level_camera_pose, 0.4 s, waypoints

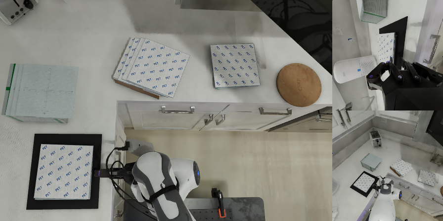R -159 943 5, -87 50 1, 50 87 0, 30. Camera 990, 6 97 23, 100 -6 0
R460736251413550501550587500030

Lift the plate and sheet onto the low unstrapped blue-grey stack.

R459738253410544501544590500030
